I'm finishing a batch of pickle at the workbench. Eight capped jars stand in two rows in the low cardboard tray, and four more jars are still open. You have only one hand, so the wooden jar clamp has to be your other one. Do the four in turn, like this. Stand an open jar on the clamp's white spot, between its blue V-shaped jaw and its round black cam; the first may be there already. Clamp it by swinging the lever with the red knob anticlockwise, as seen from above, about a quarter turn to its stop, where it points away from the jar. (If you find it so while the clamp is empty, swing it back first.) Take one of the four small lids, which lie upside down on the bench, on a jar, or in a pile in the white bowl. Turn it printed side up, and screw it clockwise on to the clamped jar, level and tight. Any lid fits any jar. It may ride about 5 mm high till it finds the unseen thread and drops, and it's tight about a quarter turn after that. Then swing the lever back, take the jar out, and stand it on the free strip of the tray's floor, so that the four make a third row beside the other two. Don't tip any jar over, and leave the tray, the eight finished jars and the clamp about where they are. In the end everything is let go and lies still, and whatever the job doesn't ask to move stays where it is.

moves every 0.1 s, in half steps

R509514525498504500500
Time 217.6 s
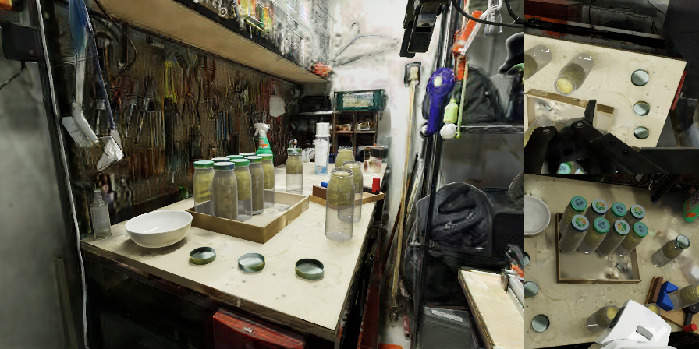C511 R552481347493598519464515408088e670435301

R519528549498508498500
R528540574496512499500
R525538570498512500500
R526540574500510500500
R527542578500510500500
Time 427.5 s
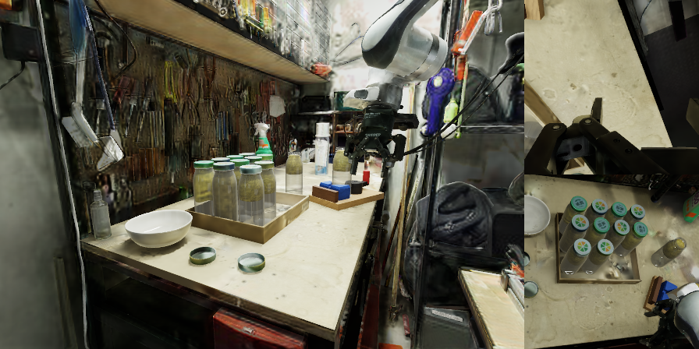C511 R564535408479595479562496421078e627418327

R420484472501508512500
R413482467499510515500
R426484477501508512500
R423484475501508512500
R420482472501508512500
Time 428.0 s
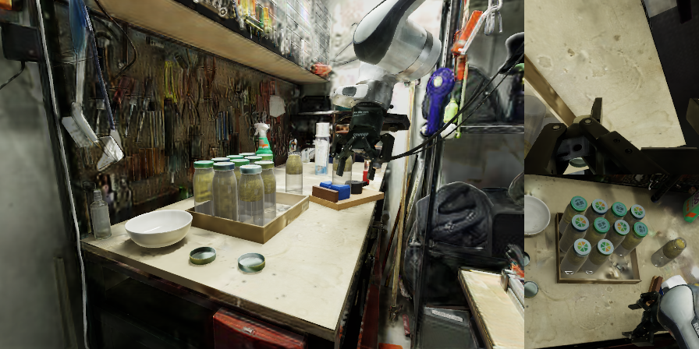C511 R552534400474594476561497421078e627418326

R411482466499510515500
R423484475501508512500
R423484473499508513500
R418482470499510513500
R409482466497510515500
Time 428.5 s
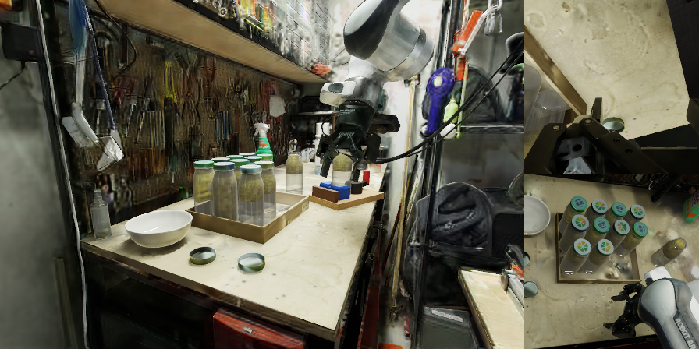C511 R540533391470592474559497419078e627418325

R423484475499508513500
R421484474499508513500
R417486473499510513500
R407486466499510513500
R421488474498508511500
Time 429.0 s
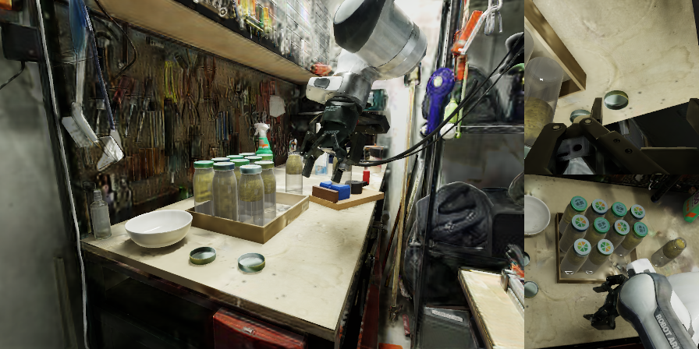C511 R528531382465590473558498418078e626418324

R419490472498508511500
R413490473497508513500
R402490470497510513500
R414492479496508511500
R409492476496508511500
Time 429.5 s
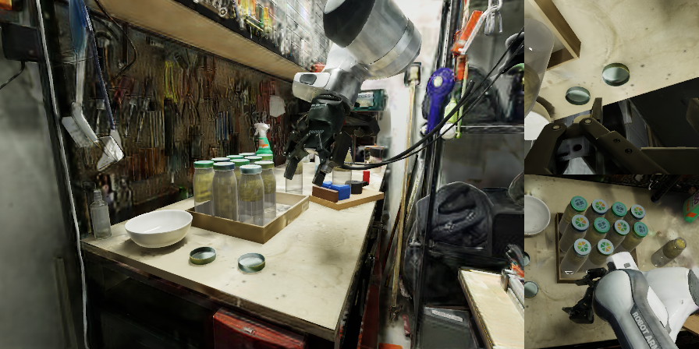C511 R517530373460587472556499417078e624418324

R403490475494508511500
R392486472495508513500
R404488481496508511500
R402500480494508511500
R399510476494508511500
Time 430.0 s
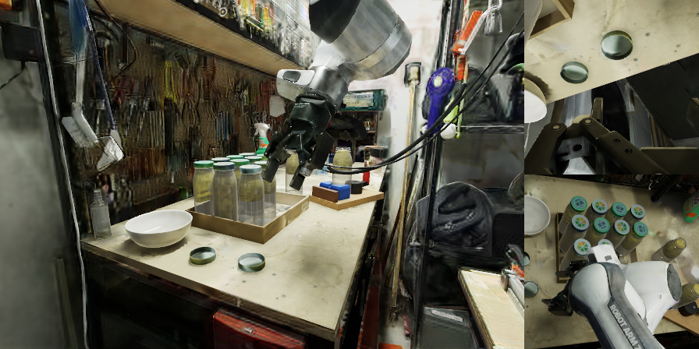C511 R506529365456585470555499416078e621419325

R414510487494508511500
R421530492496506511500
R428546497496506511500
R440568505496504511500
R447586511498504511500
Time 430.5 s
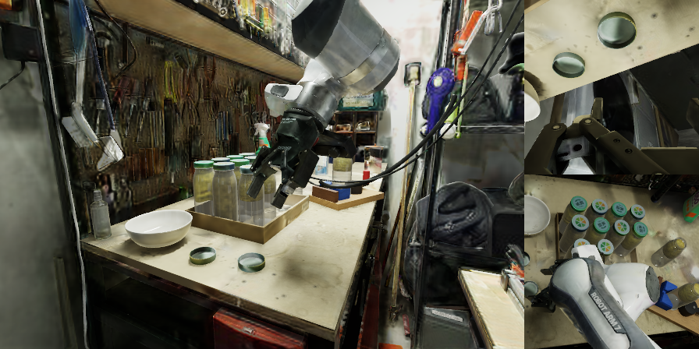C511 R499537360452582469553498415078e614420329

R454590516498502511500
R459566519500502508500
R461556520502502508500
R459546519502502508500
R459542519502502510500
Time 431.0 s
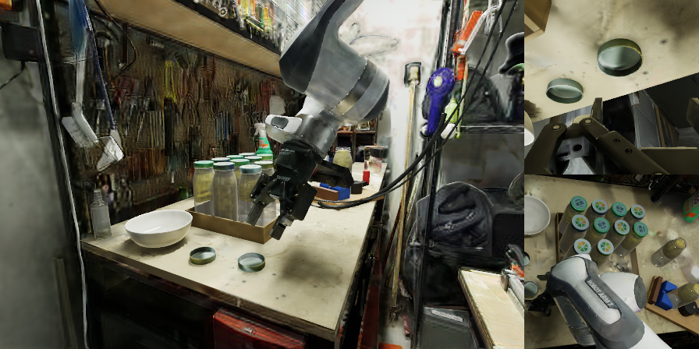C511 R498550360451581467552497415078e605422334

R461540516502502508500
R461536518502504508500
R463530518502504508500
R463526518502502508500
R463524518504502507500
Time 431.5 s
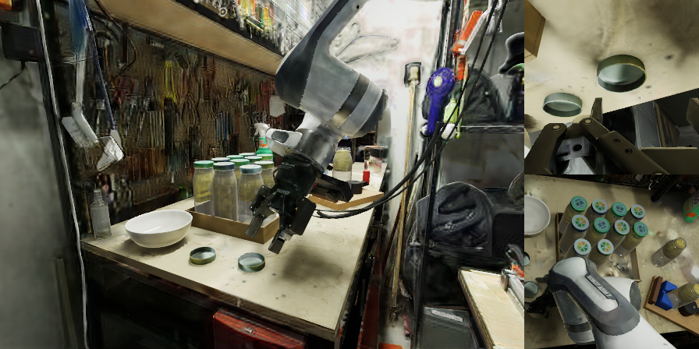C511 R498555359450580467552497415078e601423336

R463522518504502507500
R465522518504504507500
R465518518501504506500
R467514517503504505500
R465508520503502505500
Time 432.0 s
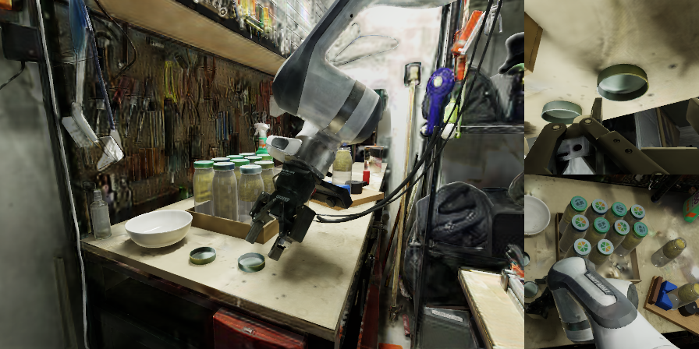C511 R498558359450580467552497415078e599424338

R465504520503502505500
R467504517503502505500
R467504517503502505500
R472506514501502506500
R482506510
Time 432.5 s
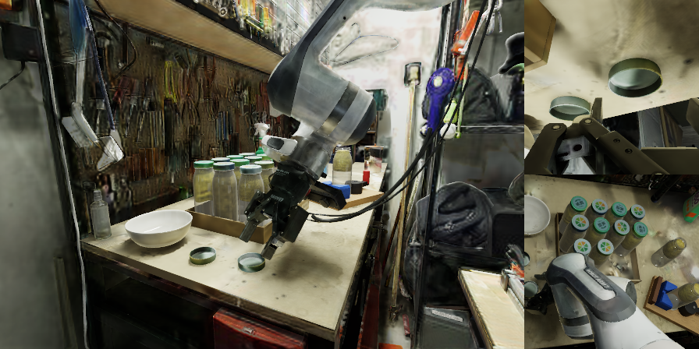C511 R494558361448579468552499414078e597425339

R491504508
R497502507
R501498504
R502494500
R504494497
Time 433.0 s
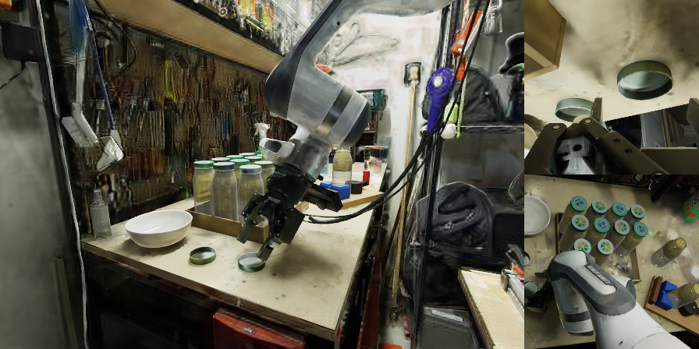C511 R493559362447579468551500414078e596426340

R504496497
R504496497
R504496499
R504496499
R504496499
R504496497
R504504497
R504512497
R504518497
R504524497
R504530497
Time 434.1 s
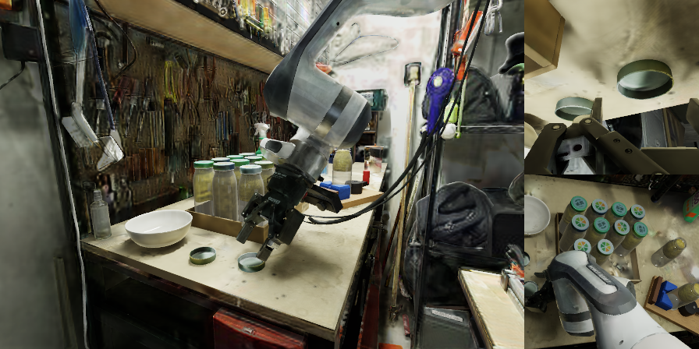C511 R493560362446578468551500414078e595426340

R504534497
R502534500
R500528502
R498522502
R496518503
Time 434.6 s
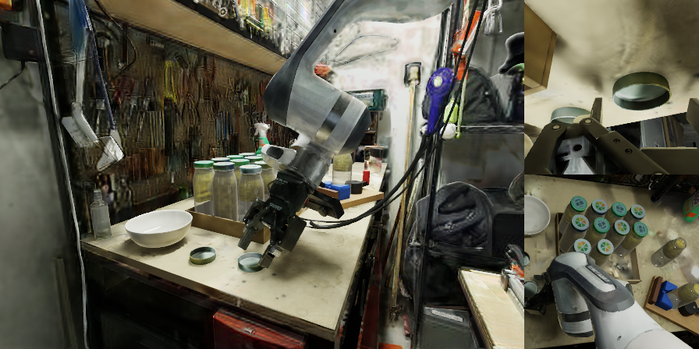C511 R494562361447578468551500414078e594427341

R496514503
R496514503
R497514505
R496512503
R495510503
R495506503
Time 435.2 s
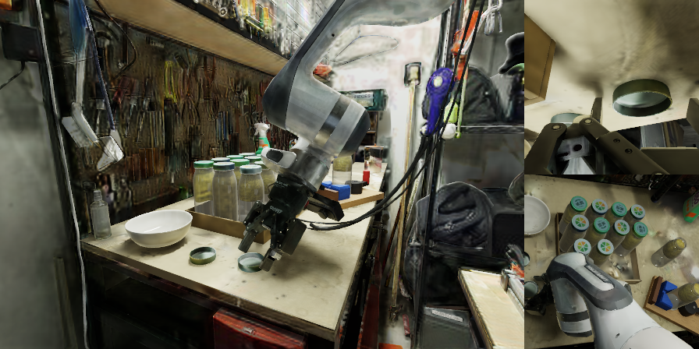C511 R494564361447579468551500414078e593428341

R495502503
hold
hold
hold
hold
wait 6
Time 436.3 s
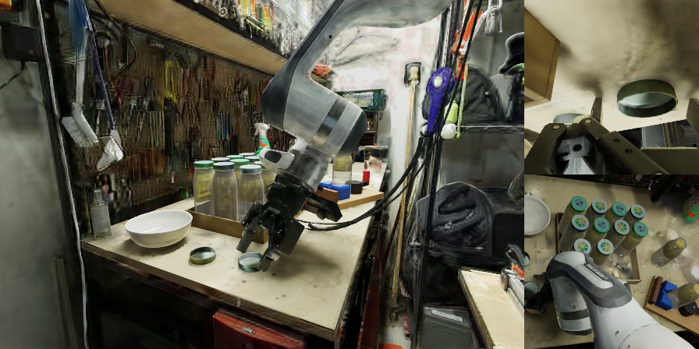C511 R493564362447579468551500414078e592428342

R502498498500500500460
R502498498500500500460
R502498498500500500460
R502498498500500500460
R502498498500500500460
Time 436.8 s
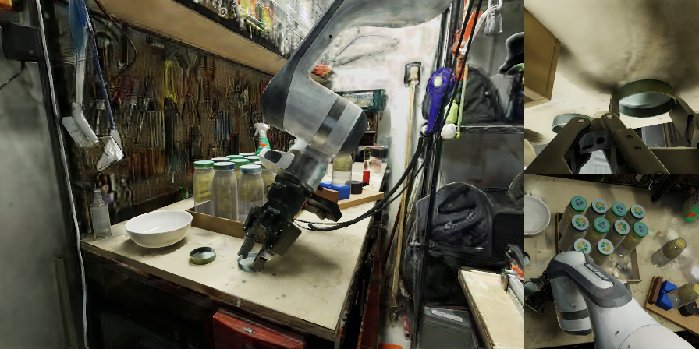C511 R493564362447579468551500414051e592428342

R502498498500500500460
R502498498500500500460
R502498498500500500460
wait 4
R506472501503500495490
R509444504505498493490
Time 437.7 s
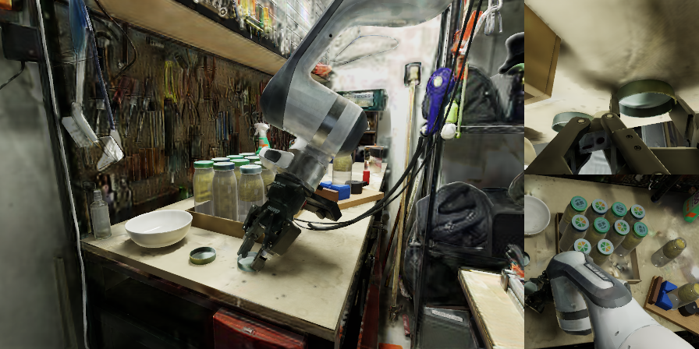C511 R493563362447579468552500414051e593428341

R522442510512496479490
R538450515520492467490
R551470518524492458490
R556486521527492455490
R556498523529492455490
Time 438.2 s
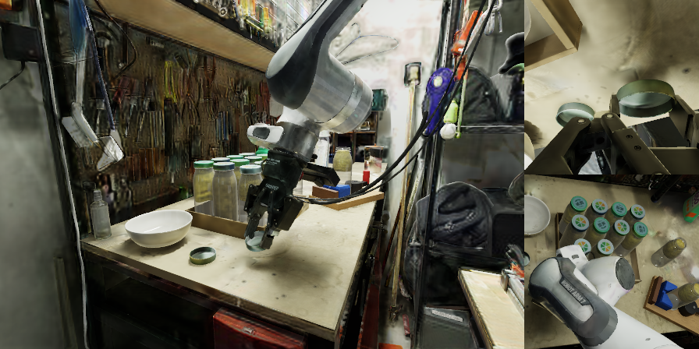C511 R498556365466591477558501418051e599424337

R556504525529492455490
R556506525529492455490
R558506525529492453490
R557502529531492455490
R552498532531492455490
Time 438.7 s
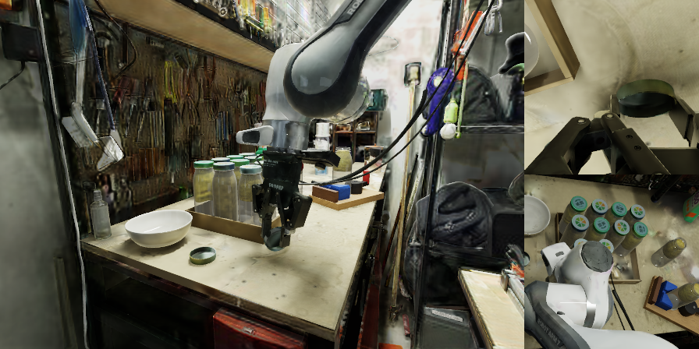C511 R507557369492600495565501424051e601423335

R549496537533492454490
R547496539536494456490
R546496543538494455490
R542500546540494457490
R540502547542492456490
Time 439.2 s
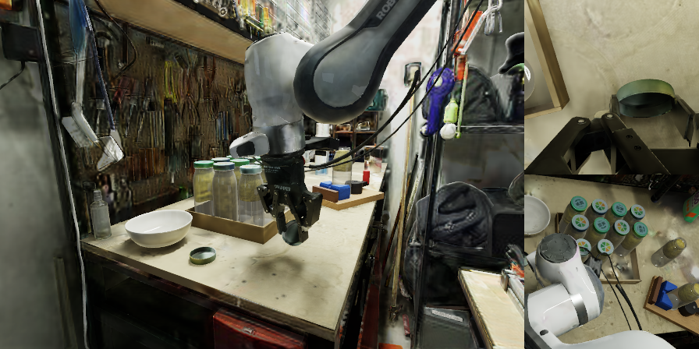C511 R516556372516597516571500429051e600424334

R537504549542492458490
R535506550544492458490
R535504552545492460490
R533504552547492460490
R531502553549492461490
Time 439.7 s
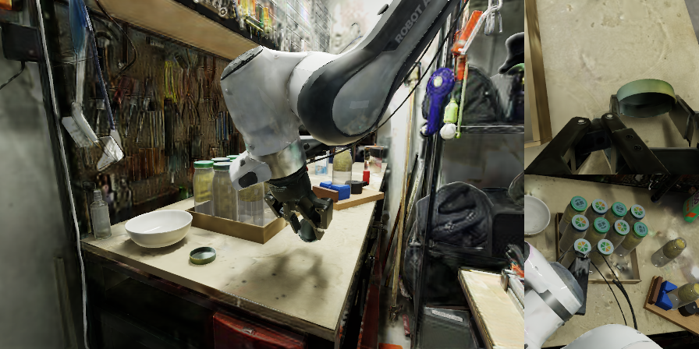C511 R525556377536585540576498435051e594426334

R530504553548492465490
R523504550546494468490
R516502546540496475490
R506506540531498483490
R497508535526498488490
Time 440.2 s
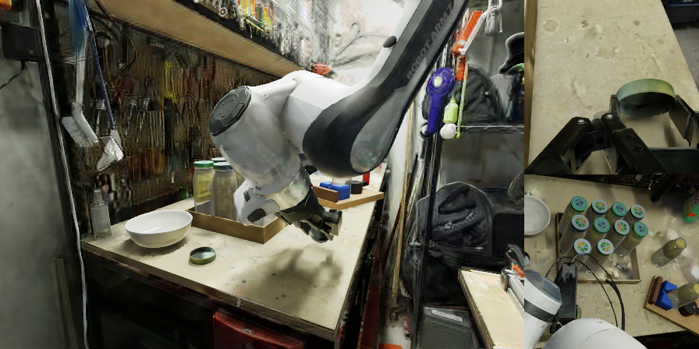C511 R531558380545569556579497439051e587429333

R495510534523500491490
R495510534521500492490
R494510532519500494490
R494510530519500494490
R492504528517500494490
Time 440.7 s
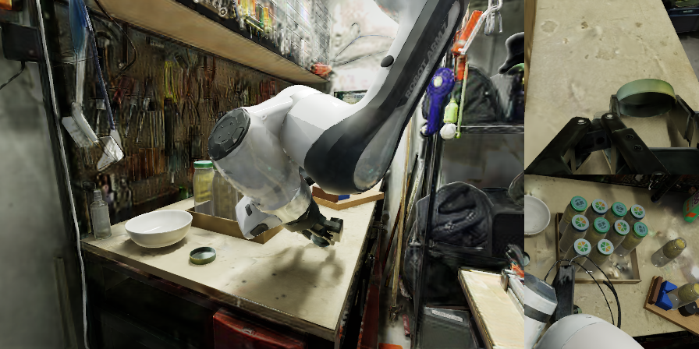C511 R532561381547565559580497440051e584431333

R489498527516500497490
R489496527514500497490
R489496527514502499490
R489496525514502499490
R489496525514500499490
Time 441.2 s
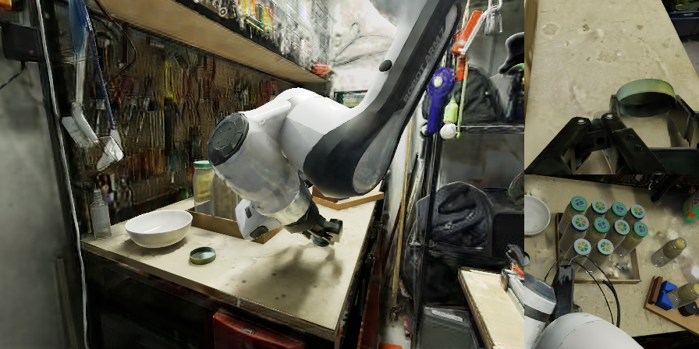C511 R532561382547564560580498440051e583432333

R490498520512500498490
R493498514508500498490
R495500507
hold
hold
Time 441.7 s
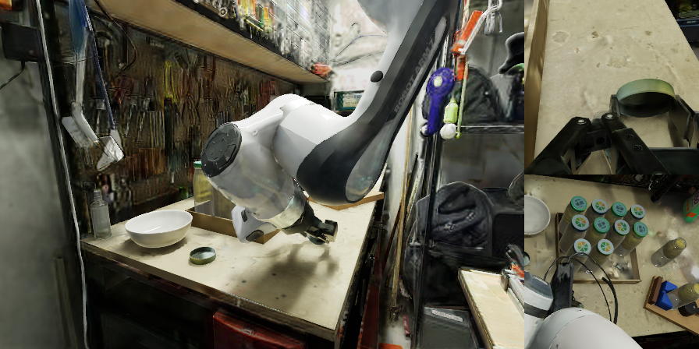C511 R531561385548561563580500440051e580433333

R502496500
R504496497
R504498497
R504498497
R504498497
R504498497
R504498497
R504498497
R504496499500500500537
R504496499500500500537
R504496499500500500537
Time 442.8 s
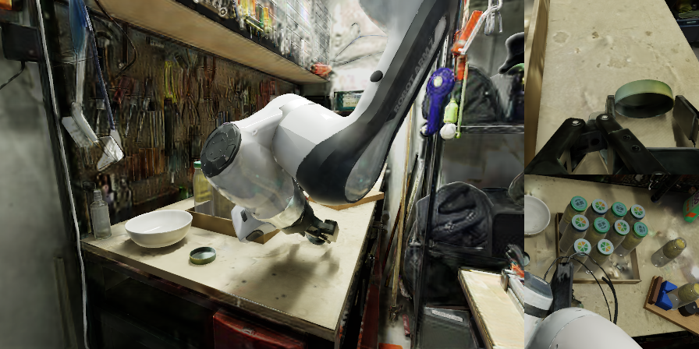C511 R530561385548560564580500440062e581433333

R504496499500500500530
R504476497486500509522
R504458497474500520513
R504452497459500529500
R504454499452500535500
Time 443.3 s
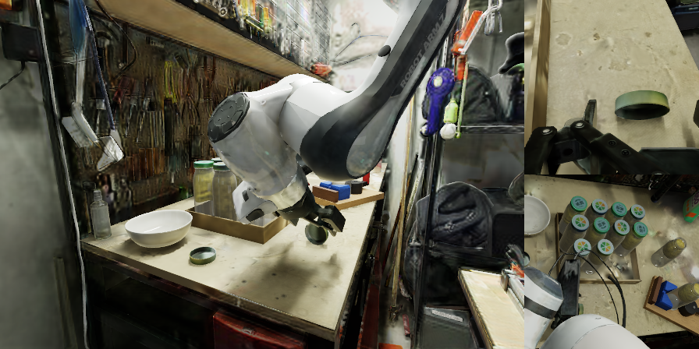C511 R530556385544569557579501439088e588429333

R506468501449498537500
R507484496449498537500
R505498493451498537500
R503506493451498537500
R499508494452498537500
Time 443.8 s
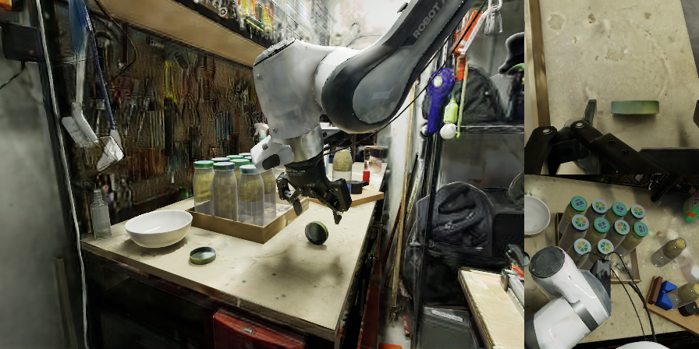C511 R531553385527591533579499438088e604422333

R495506497453498539500
R494504499453498539500
R492500502455498540500
R491498506457498540500
R491498508458498542500
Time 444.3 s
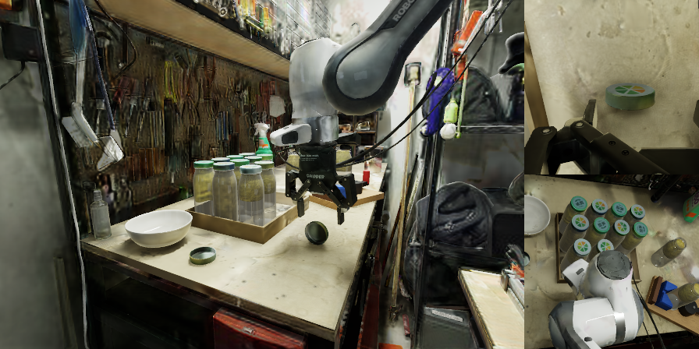C511 R531554383507600503579496439088e612420334

R490498510460498541500
R491498514462498541500
R489498517462500541500
R490498519461500539500
R494504518461500537500
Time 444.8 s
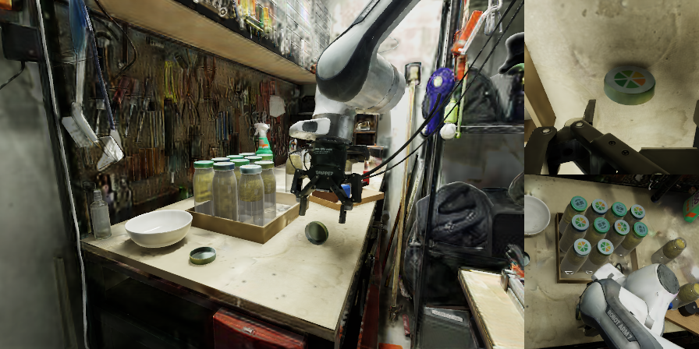C511 R531554382483595475579498439088e613420336

R492510520461498537500
R488522523460500535500
R484530530464500532500
R483530534473500526500
R481532537480500521500
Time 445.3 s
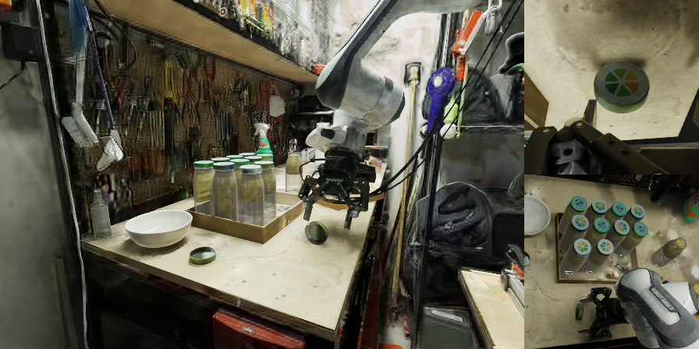C511 R532556380467582454579498439088e609422341

R481528535483500518500
R480526533485500517500
R482526532485500517500
R485526534485500515500
R487524535489502515500
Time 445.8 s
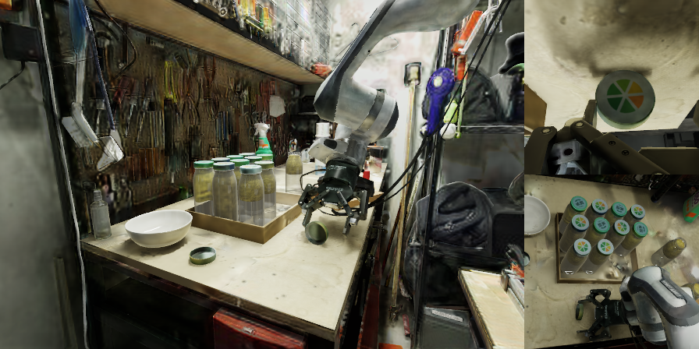C511 R532559380461574446580498440088e604425346

R487520537492502510500
R487516535498502509500
R487510533499502506500
R486508532501502506500
R486506532501502506500
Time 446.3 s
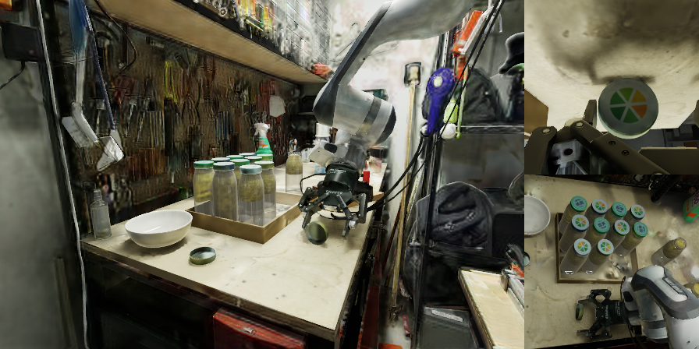C511 R531561381460572443580498440088e601427349

R488506531501502506500
R491508526
R496508519
R498506511
hold
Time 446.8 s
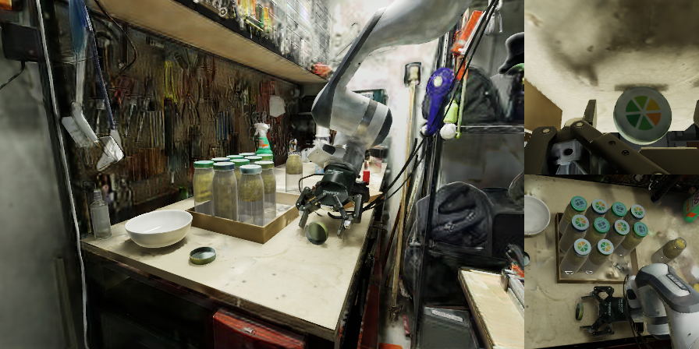C511 R530562385458571444580500440088e599428351

hold
R499496496
R499496496
R501496496
R501496496
R501496496
R501496496
R501496496
R501496496
R501496496500500500460
R501496496500500500460
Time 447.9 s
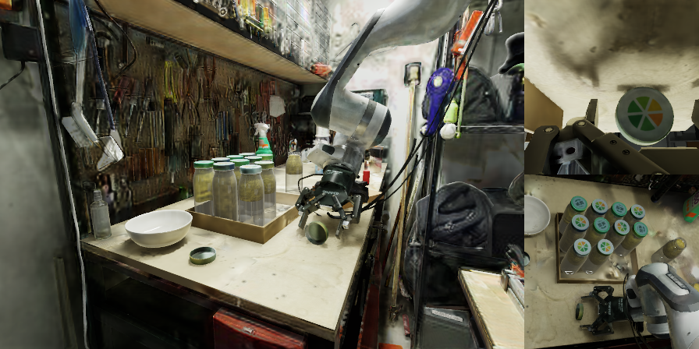C511 R530562385457571444580500440080e599428351

R501498496500500500460
R503500495500502498460
R503500495500502498460
R504502497500502498460
R502500500500502498460
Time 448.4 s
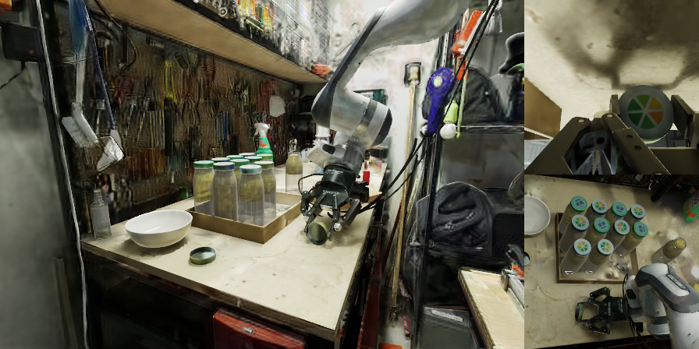C511 R530562384457571443580500440050e599428350

R500500502500502498460
R500500502500502500460
hold
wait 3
R501470506
R502438508502500498490
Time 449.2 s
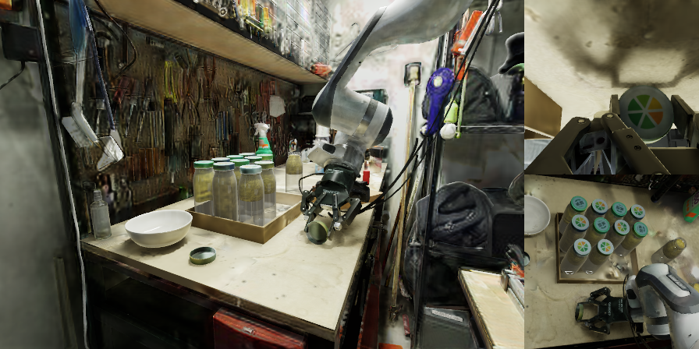C511 R530560384457571444579500439050e601427350

R514418530511502492490
R530408547519504484490
R546410572528506478490
R556420590535508472490
R556434590535508470490
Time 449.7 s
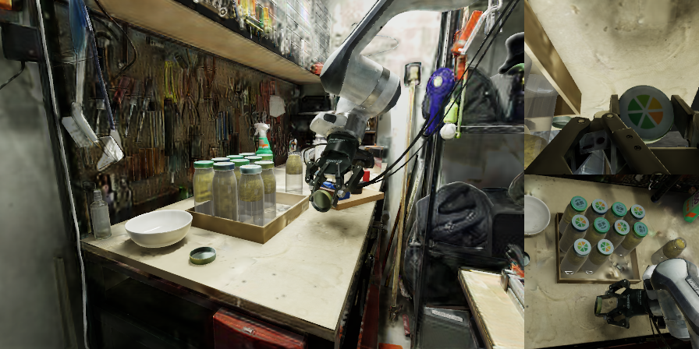C511 R535545395462581455576500435050e612422343

R551446587533508471490
R543458579529508473490
R542462581529508473490
R541462587529508473490
R538462586527506474490
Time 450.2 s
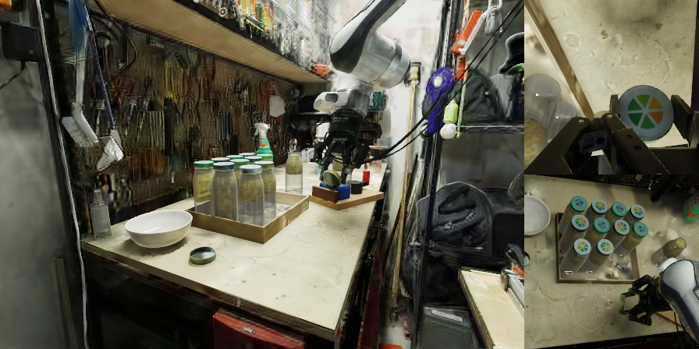C511 R544536408473592472572500430050e620420338

R539458588527506472490
R540456592529506471490
R537458588527506472490
R537456588527506472490
R537454590526508470490
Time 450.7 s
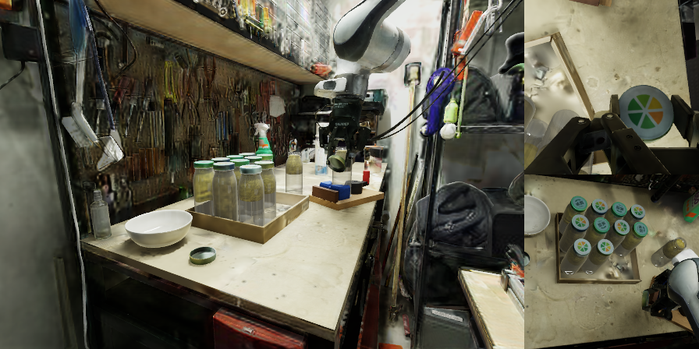C511 R551528422486598489568501426050e622419337

R536456584524506470490
R538454584524506468490
R540452584522508467490
R540456582520508467490
R538454586519508465490
